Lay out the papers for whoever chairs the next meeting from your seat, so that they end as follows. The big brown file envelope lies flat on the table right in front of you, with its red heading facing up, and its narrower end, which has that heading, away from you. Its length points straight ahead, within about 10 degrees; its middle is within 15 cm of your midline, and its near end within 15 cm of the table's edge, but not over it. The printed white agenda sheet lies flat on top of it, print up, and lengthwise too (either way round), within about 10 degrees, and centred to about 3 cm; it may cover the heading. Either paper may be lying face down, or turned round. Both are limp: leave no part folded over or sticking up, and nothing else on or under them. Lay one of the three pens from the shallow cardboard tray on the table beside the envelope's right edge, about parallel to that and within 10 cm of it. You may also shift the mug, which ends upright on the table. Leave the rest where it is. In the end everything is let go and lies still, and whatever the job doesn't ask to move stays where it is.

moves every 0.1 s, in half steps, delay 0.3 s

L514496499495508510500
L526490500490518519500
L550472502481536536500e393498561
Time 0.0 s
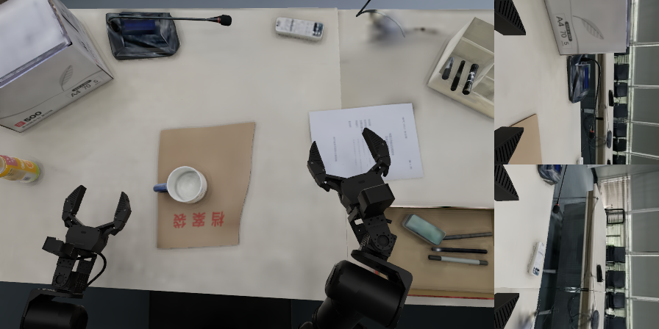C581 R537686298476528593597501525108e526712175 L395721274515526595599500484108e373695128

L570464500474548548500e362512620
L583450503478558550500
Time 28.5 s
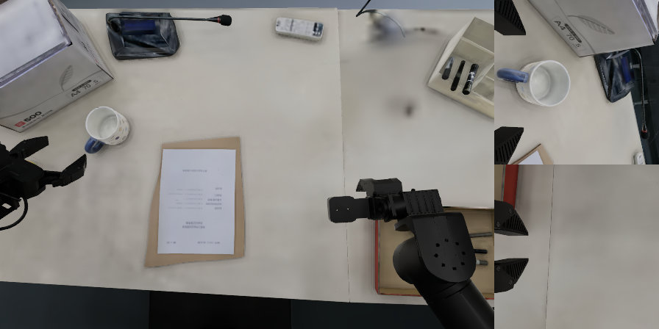C581 R561716260499600506493494600030e583633172 L377709297530572563591500458108e324676186

R639508454496502500500
R639510454496502498500
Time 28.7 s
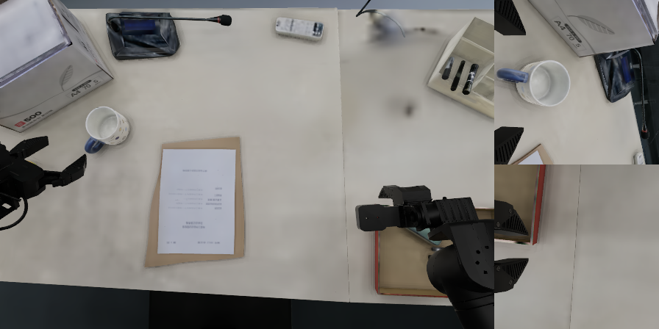C581 R575716255500600505493495600030e582628167 L377709297530572563591500458108e324676186

R637512454496500498500
R631516457
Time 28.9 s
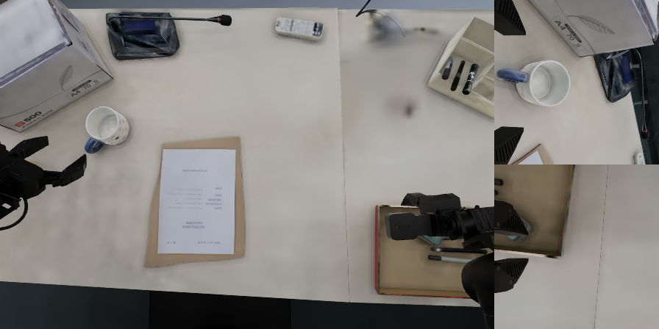C581 R588717251499600504492496600030e582626164 L377709297530572563591500458108e324676186

R631518457496502500500e508522549
R607526465e509530557
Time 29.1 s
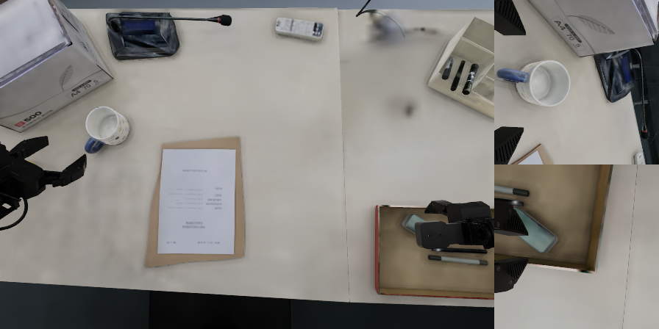C581 R602718246500600502492497600030e582627165 L377709297530572563591500458108e324676186

R586532473498502498500
R555528483
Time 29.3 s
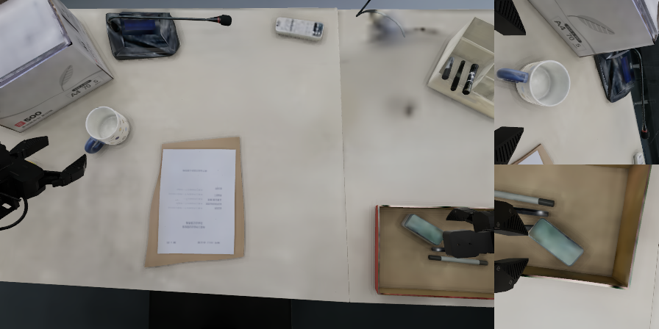C581 R615719242499600501491499600030e583629169 L377709297530572563591500458108e324676186

R537518489
R518508497
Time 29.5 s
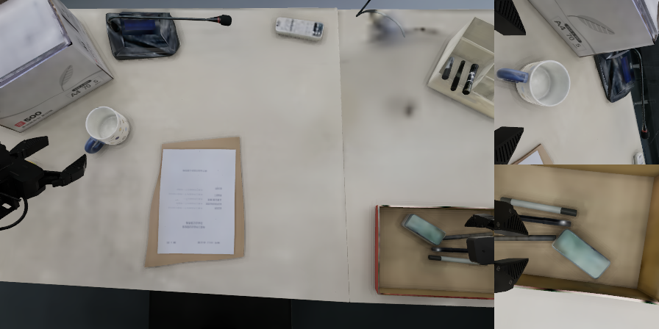C581 R626722238500600500491500600030e584632174 L377709297530572563591500458108e324676186

R506504500
hold
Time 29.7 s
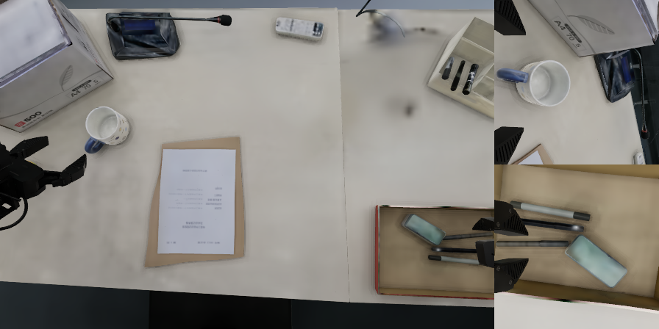C581 R631724236500600500491500600030e584635178 L377709297530572563591500458108e324676186

hold
R500524498
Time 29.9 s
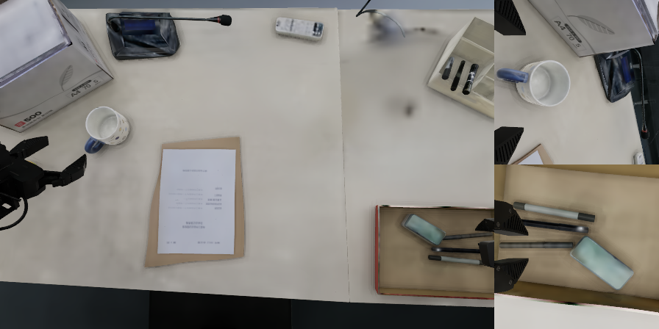C581 R632725236500600500492500600030e584637180 L377709297530572563591500458108e324676186

R500546498
R499562492
R500566494
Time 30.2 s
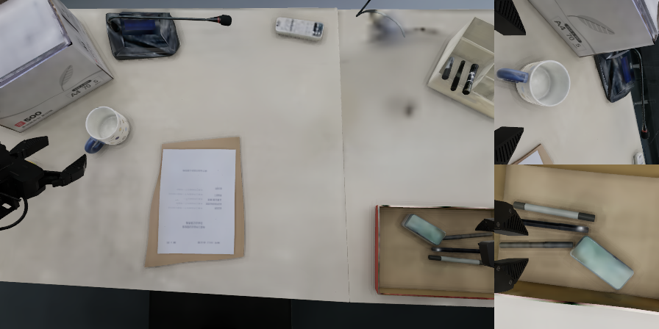C581 R632725236500600500492500600030e584637180 L377709297530572563591500458108e324676186

R500558494
R500546496
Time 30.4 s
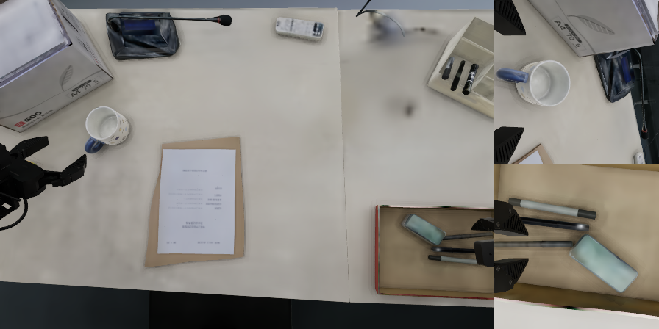C581 R632731236500600501492499600030e584639182 L377709297530572563591500458108e324676186

R500532496
R500524496
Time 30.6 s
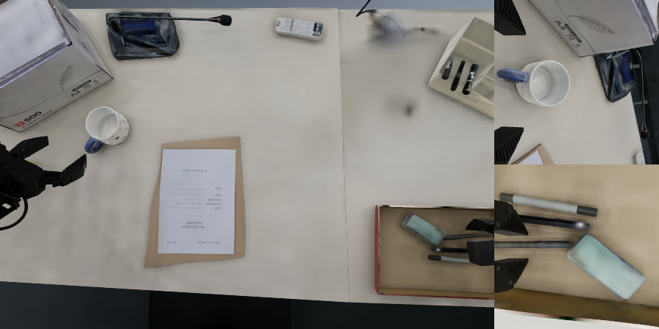C581 R632737236500600501492499600030e584641184 L377709297530572563591500458108e324676186

R500512498500500500469
R500504500500500500469
